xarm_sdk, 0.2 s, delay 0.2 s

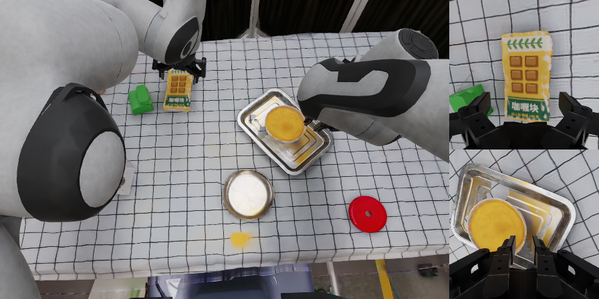R 494 -235 119, 11 18 -98, -50 -84 -21, 22. L 673 125 77, 2 19 -98, -8 -98 -19, 85. Camera 158 4 779, 38 -1 -93, -3 -100 0
right.set_servo_cartesian([493.7, -235.4, 119.1, -167.8, -0.1, -30.8])
right.set_gripper_position(220)
left.set_servo_cartesian([673.0, 124.6, 76.8, -168.8, -0.3, -4.9])
left.set_gripper_position(849)

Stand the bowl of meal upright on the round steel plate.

right.set_servo_cartesian([493.7, -235.6, 119.1, -167.8, 0.0, -30.8])
right.set_gripper_position(216)
left.set_servo_cartesian([673.5, 124.8, 73.6, -167.8, 0.1, -4.6])
